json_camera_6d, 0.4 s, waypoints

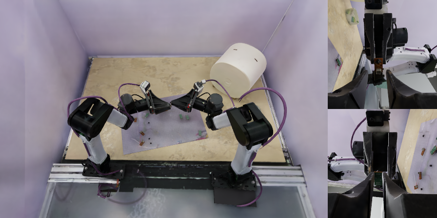R 50 -35 866, -91 -37 19, 4 36 93, 13. L 17 -18 863, 96 -27 6, -4 -36 -93, 29. Camera 915, -3 -48 -87
{"right": {"position": [0.050, -0.035, 0.866], "rotation": [0.410, -0.856, 0.316, 0.043, 0.364, 0.930], "gripper": 0.013}, "left": {"position": [0.017, -0.018, 0.863], "rotation": [-0.277, -0.892, 0.357, -0.041, -0.361, -0.932], "gripper": 0.029}}

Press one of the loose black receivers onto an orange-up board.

{"right": {"position": [0.069, -0.027, 0.870], "rotation": [0.387, -0.879, 0.279, 0.137, 0.354, 0.925], "gripper": 0.000}, "left": {"position": [-0.004, -0.016, 0.869], "rotation": [-0.229, -0.924, 0.306, 0.027, -0.320, -0.947], "gripper": 0.034}}
